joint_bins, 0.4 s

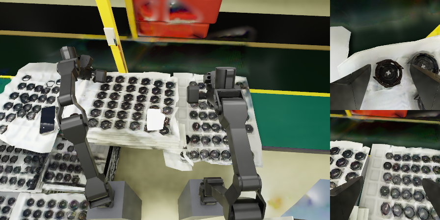R joints 0 69 72 -44 -1 0, 347 -207 268, 76 2 -65, 1 -100 -2, 86. L joints 16 135 124 -46 20 24, 577 318 112, 60 -18 -78, -26 -97 3, 54. Camera -97 -23 848, 53 -2 -85, -3 -100 1

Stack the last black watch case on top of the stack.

128 128 128 128 128 128 255 129 129 115 141 130 132 162
